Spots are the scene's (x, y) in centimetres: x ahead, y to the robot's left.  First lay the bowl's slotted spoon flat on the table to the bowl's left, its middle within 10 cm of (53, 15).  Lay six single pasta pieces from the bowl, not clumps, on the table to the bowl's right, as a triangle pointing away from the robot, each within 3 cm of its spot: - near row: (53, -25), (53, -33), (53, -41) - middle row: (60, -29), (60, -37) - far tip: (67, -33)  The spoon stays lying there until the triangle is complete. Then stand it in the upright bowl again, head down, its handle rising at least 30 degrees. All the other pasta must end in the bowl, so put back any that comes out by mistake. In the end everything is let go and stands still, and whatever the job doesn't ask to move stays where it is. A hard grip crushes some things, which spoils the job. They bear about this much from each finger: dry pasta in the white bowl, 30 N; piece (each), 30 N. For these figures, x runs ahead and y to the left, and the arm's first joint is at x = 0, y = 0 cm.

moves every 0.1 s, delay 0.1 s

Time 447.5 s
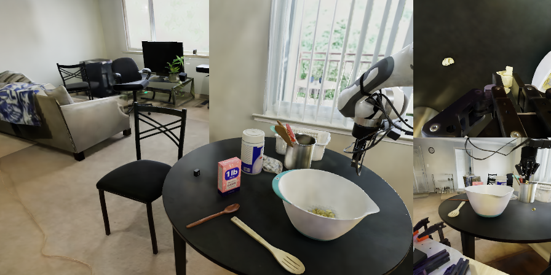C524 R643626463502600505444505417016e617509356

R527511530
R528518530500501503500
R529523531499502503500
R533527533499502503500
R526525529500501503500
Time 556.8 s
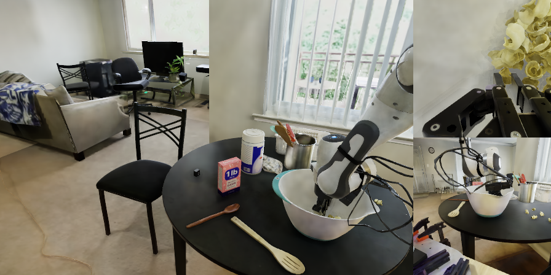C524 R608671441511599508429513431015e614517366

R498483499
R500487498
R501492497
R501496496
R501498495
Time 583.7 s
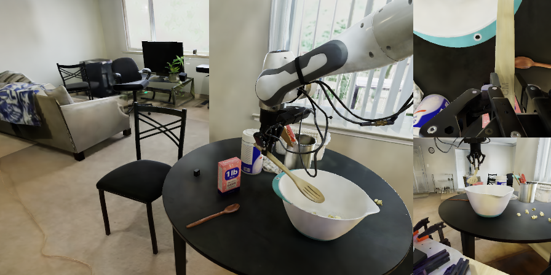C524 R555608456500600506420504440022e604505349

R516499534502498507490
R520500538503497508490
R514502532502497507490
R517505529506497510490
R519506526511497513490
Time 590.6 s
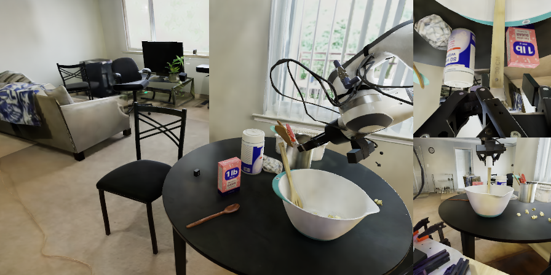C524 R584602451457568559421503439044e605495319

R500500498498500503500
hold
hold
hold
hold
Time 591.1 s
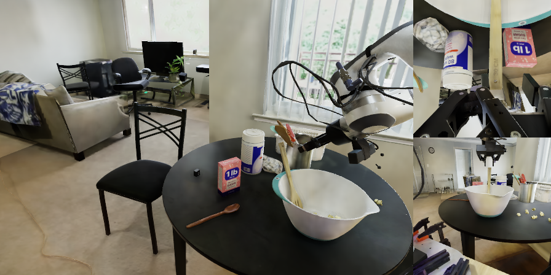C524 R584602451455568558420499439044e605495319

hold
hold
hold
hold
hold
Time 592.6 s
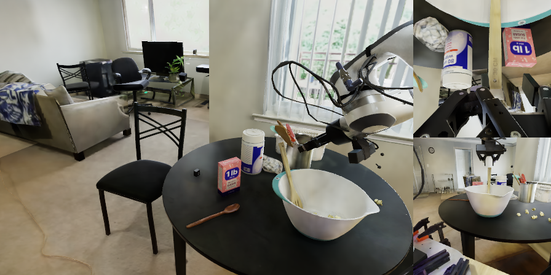C524 R584602451455568558421500439044e605495319

done
